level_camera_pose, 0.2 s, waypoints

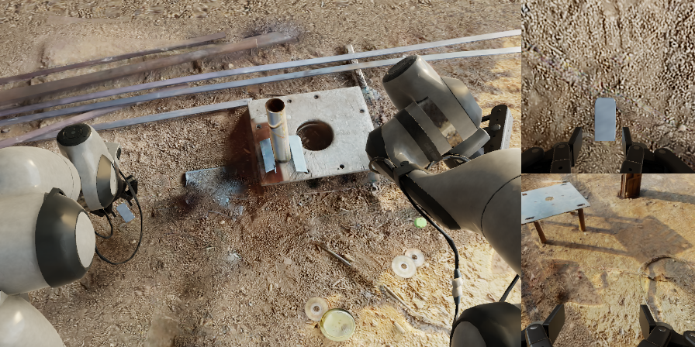R 470 783 396, 67 65 -34, -40 -6 -91, 81. L -381 1079 498, -1 100 0, 77 1 64, 48. Camera 1128, 0 87 49, 100 0 0
R617696349567565466460494409081 L405770375499600500577501564048

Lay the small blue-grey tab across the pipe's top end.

R617697348567566466460494408081 L405770374499600500577501563048
